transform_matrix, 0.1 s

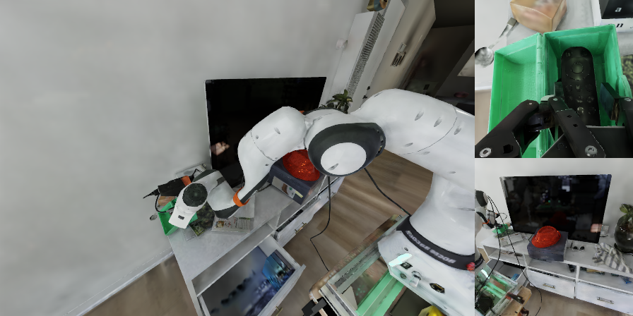R 575 -572 562, 11 -61 -78, -99 -14 -3, 43. Camera 579 -36 1157, -40 -75 -53, -89 45 4
matrix: 0.089 -0.990 0.106 0.575 -0.779 -0.136 -0.612 -0.572 0.620 -0.028 -0.784 0.562; gripper: 0.043

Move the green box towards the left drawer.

matrix: 0.189 -0.960 0.205 0.572 -0.772 -0.274 -0.573 -0.547 0.607 -0.050 -0.793 0.598; gripper: 0.060
